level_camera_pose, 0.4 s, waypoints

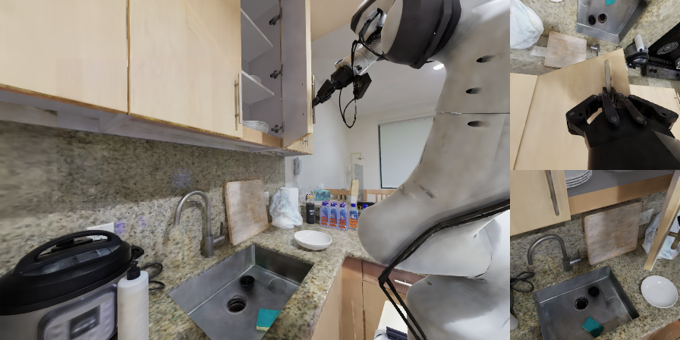R 252 -282 671, -72 63 30, -38 0 -92, 12. Camera 590, 0 -1 100, 100 2 0
R563429418428563530462500408012

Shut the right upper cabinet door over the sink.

R548429417429562534457500410000
